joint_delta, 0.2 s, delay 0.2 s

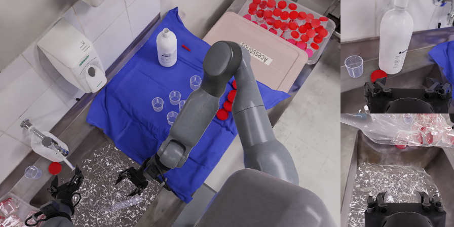R joints 38 50 -111 124 60 -11 17, 370 40 326, 32 64 -70, 94 -9 34, 65. L joints 4 -32 46 -105 -89 26 -17, 568 115 383, 63 -48 -62, -46 -86 20, 89. Camera 148 26 1498, 21 -28 -94, -80 -60 0

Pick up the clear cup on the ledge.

R500500500500500500500501 L290502695538374506470500
